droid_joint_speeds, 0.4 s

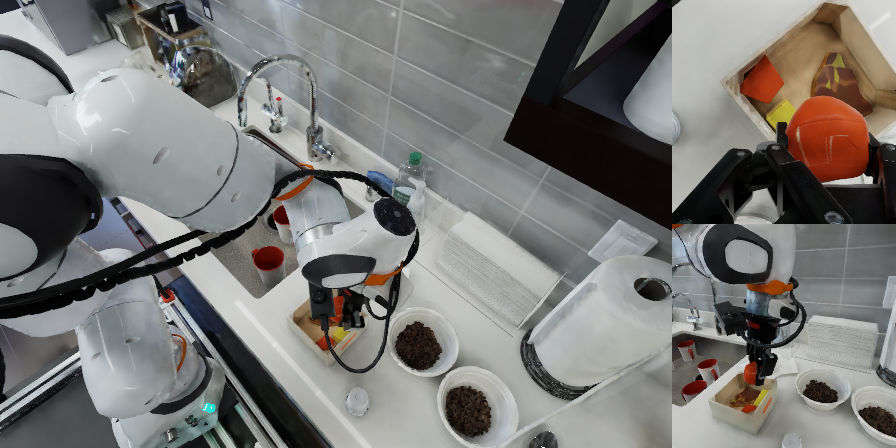R joints -14 -8 -9 -156 5 137 7, 323 -120 279, -16 15 -97, 58 81 3, 51. Camera 76 -370 1047, 41 45 -79, 74 -68 0

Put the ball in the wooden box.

[0.17, 0.24, 0.02, -0.09, 0.36, 0.36, -0.15, 0.88]
